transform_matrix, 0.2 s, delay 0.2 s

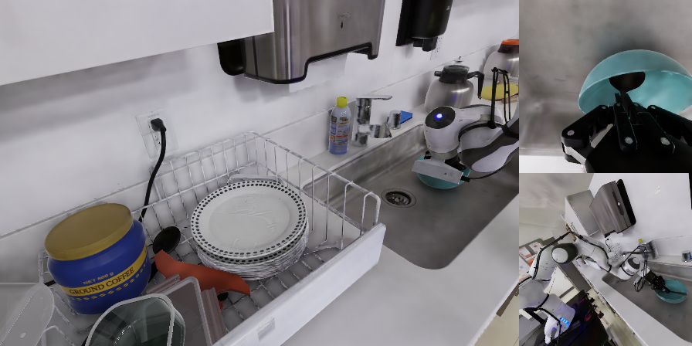R 623 -401 -80, 6 -62 -78, 99 13 -3, 10. Camera 294 617 519, 70 -47 -54, -60 -80 -9
matrix: -0.125 0.991 0.057 0.623 0.775 0.133 -0.617 -0.401 -0.619 -0.033 -0.785 -0.080; gripper: 0.010

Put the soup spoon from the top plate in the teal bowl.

matrix: -0.121 0.988 0.093 0.639 0.773 0.153 -0.615 -0.398 -0.622 -0.002 -0.783 -0.088; gripper: 0.000
